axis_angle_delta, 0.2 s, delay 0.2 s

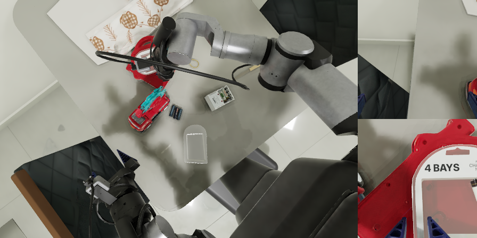R 551 -128 69, 28 32 -91, 83 -56 6, 23. L 446 225 206, 83 -10 -54, -14 -99 -2, 103. Camera 340 -9 842, 2 -4 -100, -77 -63 0

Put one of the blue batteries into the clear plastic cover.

right position: -0.3 -0.4 1.3; rotation: -0.58 0.75 0.33 0.5; gripper: 2.3
